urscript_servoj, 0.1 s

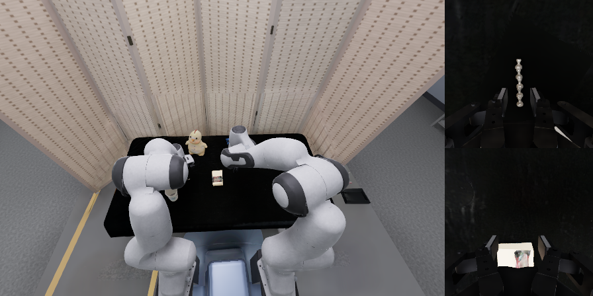R joints 0 8 21 -130 -5 138 67, 496 -57 171, 1 0 -100, -100 -6 -1, 54. L joints -5 18 8 -141 -6 158 22, 482 278 49, 1 1 -100, -87 -50 -1, 32. Camera -120 33 1109, 63 -1 -78, -1 -100 1
servoj([0.0009, 0.1399, 0.3749, -2.2757, -0.0881, 2.4133, 1.1639]) # right
rq_move(93) # right
servoj([-0.0909, 0.3079, 0.1334, -2.4537, -0.0985, 2.7635, 0.3891]) # left
rq_move(160) # left

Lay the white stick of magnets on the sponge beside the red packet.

servoj([-0.0782, -0.0709, 0.3452, -2.3737, 0.0357, 2.3006, 0.9507]) # right
rq_move(84) # right
rq_move(158) # left
